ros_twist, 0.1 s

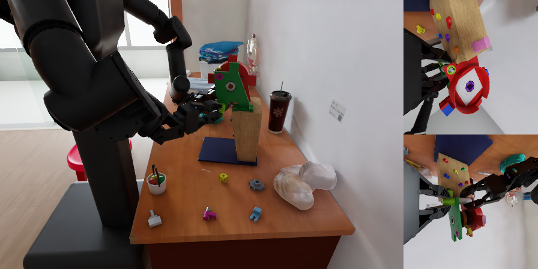R 388 -50 213, 85 53 -1, 3 -3 100, 20. L 412 18 211, 44 -83 35, -49 11 86, 38. Camera 307 -780 552, 3 86 -51, 100 -4 -1

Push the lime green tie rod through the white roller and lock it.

right_twist: {linear: {x: 0.000, y: 0.000, z: 0.000}, angular: {x: 0.04, y: 0.04, z: 0.01}}
right_gripper: {position: 0.000}
left_twist: {linear: {x: 0.000, y: 0.000, z: 0.000}, angular: {x: 0.00, y: 0.00, z: 0.00}}
left_gripper: {position: 0.040}
